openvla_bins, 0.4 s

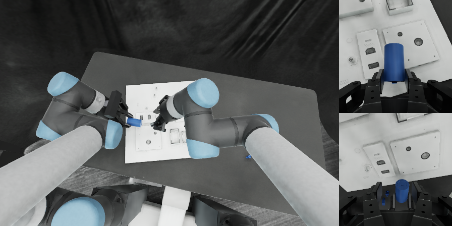R -54 19 660, -50 24 83, -17 91 -37, 46. L -174 31 710, 48 40 78, -17 91 -37, 31. Camera 758, 0 -37 -93

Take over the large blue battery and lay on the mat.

128 128 128 128 128 128 137 76 162 137 127 129 128 1
